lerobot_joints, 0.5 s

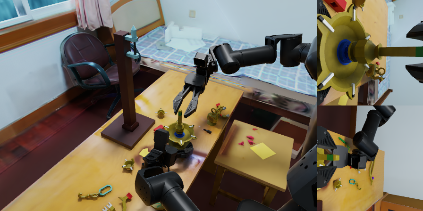R joints -62 -57 72 -98 -55 7 55, 456 -34 192, -7 91 -42, 100 8 1, 35. L joints -24 22 -31 -78 12 7 -62, 454 -41 33, 8 -94 -35, -100 -9 2, 91. Camera 149 592 760, 43 -66 -61, -84 -55 0
{"right_j1.pos": -62.4, "right_j2.pos": -57.3, "right_j3.pos": 72.0, "right_j4.pos": -97.7, "right_j5.pos": -54.7, "right_j6.pos": 7.1, "right_j7.pos": 55.4, "right_grip.pos": 32, "left_j1.pos": -24.4, "left_j2.pos": 21.8, "left_j3.pos": -31.2, "left_j4.pos": -78.4, "left_j5.pos": 11.5, "left_j6.pos": 7.0, "left_j7.pos": -62.3, "left_grip.pos": 85}

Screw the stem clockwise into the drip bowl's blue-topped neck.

{"right_j1.pos": -62.1, "right_j2.pos": -56.1, "right_j3.pos": 72.3, "right_j4.pos": -97.8, "right_j5.pos": -54.5, "right_j6.pos": 7.6, "right_j7.pos": 54.4, "right_grip.pos": 6, "left_j1.pos": -24.4, "left_j2.pos": 21.8, "left_j3.pos": -31.2, "left_j4.pos": -78.4, "left_j5.pos": 11.5, "left_j6.pos": 7.0, "left_j7.pos": -62.3, "left_grip.pos": 47}
